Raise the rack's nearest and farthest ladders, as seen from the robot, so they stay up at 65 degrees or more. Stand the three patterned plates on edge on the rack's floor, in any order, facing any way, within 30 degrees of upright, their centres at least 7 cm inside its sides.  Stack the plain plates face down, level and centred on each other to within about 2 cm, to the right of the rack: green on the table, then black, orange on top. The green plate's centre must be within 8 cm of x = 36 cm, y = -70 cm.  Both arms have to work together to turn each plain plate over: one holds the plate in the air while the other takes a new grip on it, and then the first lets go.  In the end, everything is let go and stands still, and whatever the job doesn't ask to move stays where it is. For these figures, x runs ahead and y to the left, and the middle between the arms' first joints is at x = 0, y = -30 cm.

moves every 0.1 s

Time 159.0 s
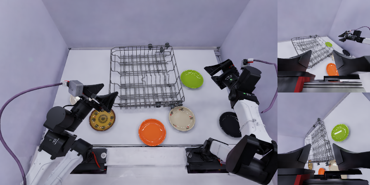C560 R591660370483532593568573488084 L470633328556484582576469442084

R486507506493498500460 L502493516500498509460
R473514512487496500460 L504486531501495518460
R453522518477493497460 L507479555502494529460
R442522522472491494480 L508473568505493536465
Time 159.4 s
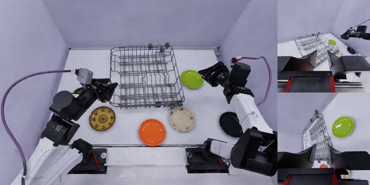C560 R584666372477543587568571483041 L472632336556495583580476445040

R437522523469490488485 L507478576507495539470
R438527521466489483495 L507484578508497540485
R441535517465488477500 L505494578508499539500
R443539512465486473500 L504499576508501538500
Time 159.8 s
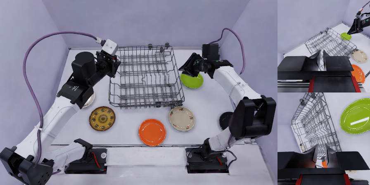C560 R557675384471574561581553474026 L478633366550519585584512448011

R447545504467484469500 L504504575508503536500
R450548498469483467500 L504510575507504535500
R458552493473483467500 L504519573506505534500
R466554489477483468500 L503525571506506533500
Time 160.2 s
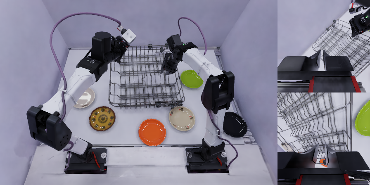C560 R535691389484593534595523480026 L481642391545534583573539444011

R482552485483486473500 L502531568505507532500
R495546485487489478500 L501534566505508531500
R506534487492494485500 L500538563504509529500
R509521495497496491500 L499541560504509528500
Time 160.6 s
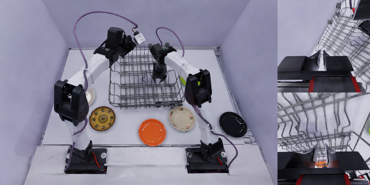C560 R529707385499598519599503489026 L483659412539548579555557438011

R508508500501498495500 L497546555503510527500
R507503500501498496500 L496549552502511527500
R505500500501498497500 L495553547502512526500
R504496502502498497500 L494556544501512525500
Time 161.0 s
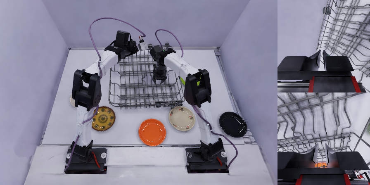C560 R530710385500598518599502489026 L483681428534559573532566432011

R505496502502499497500 L493556538501512523500
R505496502502499497500 L493553535501512521500
R504496501 L493543531501511517500
R503496501 L494534529502509513500
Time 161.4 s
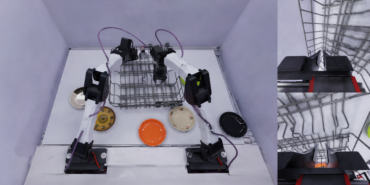C560 R531710385502598519599500490026 L482702437529567568514568428011

R502496500 L494519525503506508500
R501497500 L495509522503504504500
R500497499 L497498514503502502500
R500497499 L498490509503502501500
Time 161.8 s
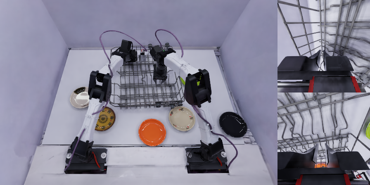C560 R531710385503598519600499490026 L481711443528568568506569428011

R500497499 L499488504
R499496500 L500487503
R499496500 L500486504
R499496500 L500486504
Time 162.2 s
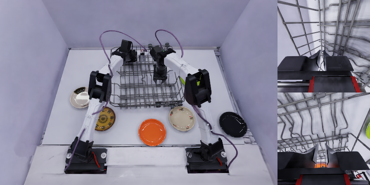C560 R532710385503598519599498490026 L481711443528569567505569428011

R499496500 L500487504
R499496500 L500491503
R499497500 L500496501
hold
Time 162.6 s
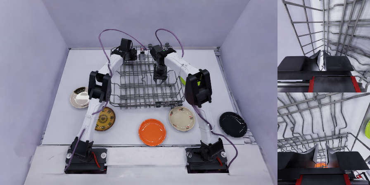C560 R531709385503598520600499490026 L480708444528567569505570429011

hold
L502498500
L502499500
L502499500
hold
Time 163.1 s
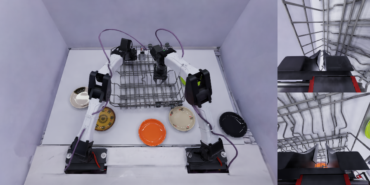C560 R531709385503598520600499490026 L480708444528567568505570429011

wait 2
R501509502
R503516505500499500500
R503520505
R502523504
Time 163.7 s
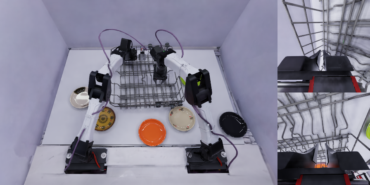C560 R531710386503598520600499490026 L480708444528567568505570429011

R501522503 L497504504502500499500
R501521503 L493508507503500499500
R501521503 L493512506503500499500
R501520503 L493517502
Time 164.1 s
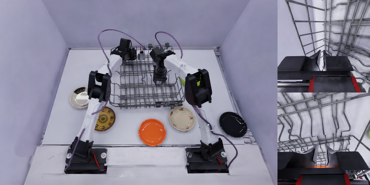C560 R531713386503598521600499490026 L479709446529566570506571430011

R501521502 L496523496499500500500
R502522502 L499522493498500501500
R505524496495499498500 L500518493498500501500
R508525492493499496500 L498522488494500501500
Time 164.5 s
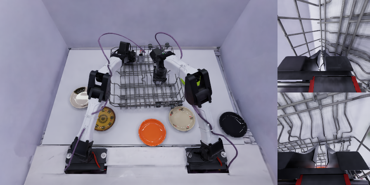C560 R531714386502598521600500490026 L479713446529565570505572431010

R510532489491499495500 L496527484491499501500
R513540487489499494500 L495533480488499502500
R516548484488499492500 L496535479487499502500
R519556481486500491500 L496537478486499502500
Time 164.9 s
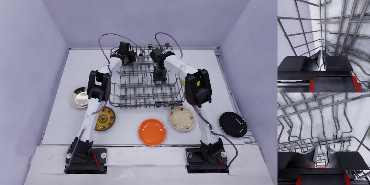C560 R531714386502598521600500491026 L479714446529564571505573432010

R523563479485500489500 L495537478486499502500
R527570477484500488500 L495536478486499502500
R529574477483500487500 L495536478486499502500
R531578476482500486500 L496536478486499502500
R531578476483500486500 L496536477486499502500
R531578476483501486500 L496536477486499502500
R530576473482501487500 L495536478486499502500
R530576472481501487500 L495534479487499502500
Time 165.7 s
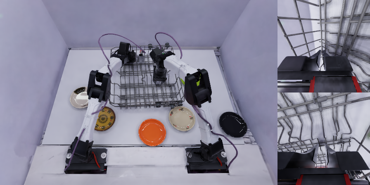C560 R531714387503597522600499491026 L479714446529564571505573432010

R530576472481501487500 L495534479487499502500
R530577472481501487500 L496534479487499502500
R530576472482501487500 L495534479487499502500
R530576472482501487500 L495534479487499502500
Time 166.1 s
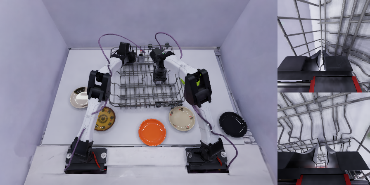C560 R531714387503597522600499491026 L479714446529564571506573432010

R530576472482501487500 L493531486489499502500
R530577472481501487500 L491528492490498502500
R530577472481501487500 L491522499493498502500
R530576472482501487500 L491516507497498502500
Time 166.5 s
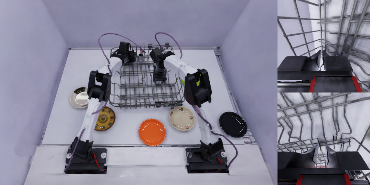C560 R531714387503597522600499491026 L478714447529565571505572431010

R530576472482501487500 L490513507499498501500
R530576472481501487500 L492508506500498501500
R530576472482501487500 L494507503
R530576472482501487500 L494507503
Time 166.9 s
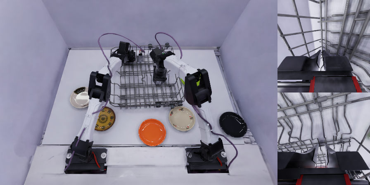C560 R531714387503597522600499491026 L478715448529565571506573431010

R530576472481501487500 L493507503
R530576472481501487500 L493507503
R530576472482501487500 L493507503
R530576472482501487500 L494506503
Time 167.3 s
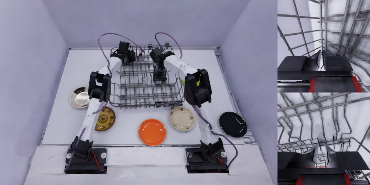C560 R531714387503597522600499491026 L478715448529565571506573431010

R530576472482501487500 L493506502
R530576472482501487500 L493506501
R530577472481501487500 L494506501
R530577472481501487500 L494505501
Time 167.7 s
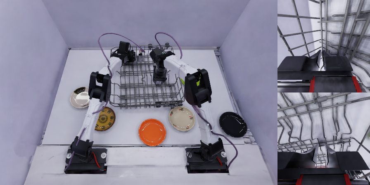C560 R531714387503597522600499491026 L478715448529565571506572431010

R530576472482501487500 L494505501500498501490
R530576472482501487500 L494505501500498501490
R530577472481501487500 L494503502501498501495
R530576472481501487500 L495503502
R530576472482501487500 L495503502
R530576472482501487500 L495503502
R530576472481501487500 L495503502
R530576472481501487500 L506434517519501496496
R530576472482501487500 L518366531538503492496
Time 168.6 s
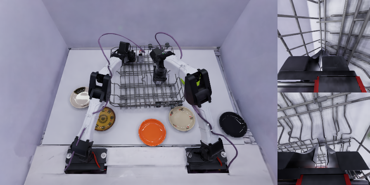C560 R531714387503597522600500491026 L478715448529565570506572431004

R530576472482501487500 L519331531546503490496
R530577472481501487500 L520296530553503489496
R530576472481501487500 L520298530553503489496
R530576472482501487500 L524297525552504488496
R530576472482501487500 L523297525552504488496
R530576472481501487500 L522298526552504488496
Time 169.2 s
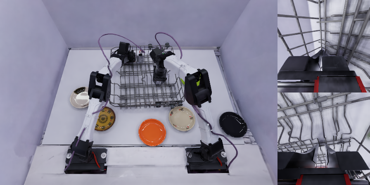C560 R531714387503597522600500491026 L478715448529564571506573432004

R530576472481501487500 L520298526551504488496
R530576472482501487500 L524296522551505488496
R530576472482501487500 L524296522551505488496
R530576472481501487500 L524296523551505488496
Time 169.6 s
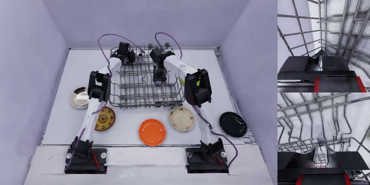C560 R531714387503597522600500491026 L478715448530563571506573432004

R530576472482501487500 L524297523550505488496
R530577472481501487500 L524298523550505488496
R530576472482501487500 L524297523550505488496
R530576472482501487500 L524298523550505488496
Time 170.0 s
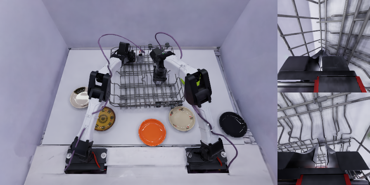C560 R531714387503597522600500491026 L478714448530563572505574433004

R530576472482501487500 L523292518550504488496
R530576472481501487500 L522296518550504488496
R530577471481500487500 L518300514549503487496
R528576470481500487500 L513308511548502487496
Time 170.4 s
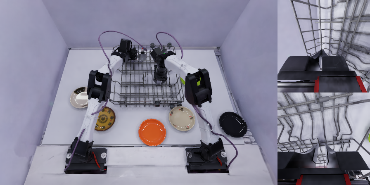C560 R532714388503597523599500490026 L482706447532560573503577436004

R527576469481500486500 L508313510548500486496
R527576469481500486500 L507324514546500486496
R527576469481500486500 L508334517543500487496
R527576469481500486500 L502383515531498490496
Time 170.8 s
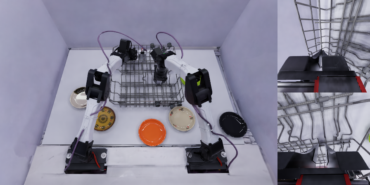C560 R532714388502597523599500490026 L482704445533560573503577436004

R527576469481500486500 L495430510519497494496
R527576469481500486500 L488476505507495497496
R527576469481500486500 L482522501495494501496
R527576469481500486500 L483520501495494501496
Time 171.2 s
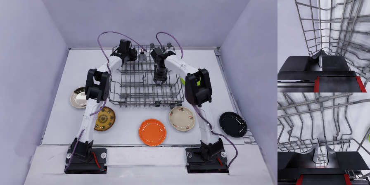C560 R532714388502597522599500490026 L482704445533559574503577437004

R527576469481500486500 L486517501496495501496
R527576469481500486500 L487517500496495500496
R527576469481500486500 L487517500497495500496
R527576469481500486500 L487516500497495500496
R527576469481500486500 L487517500497495500496
R527576469481500486500 L488516500497495500496
R527576469481500486500 L488516500497495500496
R527576469481500486500 L489516500497496500496
R527576469481500486500 L489515500497496500496
R527576469481500486500 L499502501500498498514
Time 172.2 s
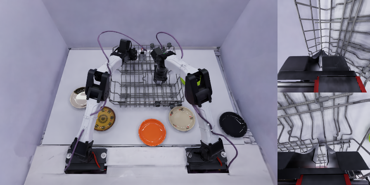C560 R532714388502597522599500490026 L482704445532560573503577436005

R527576469481500486500 L509490502503501497506
R527576469481500486500 L509492504503501497505
R527576469481500486500 L514492504503504498500
R527576469481500486500 L515495506502504498500
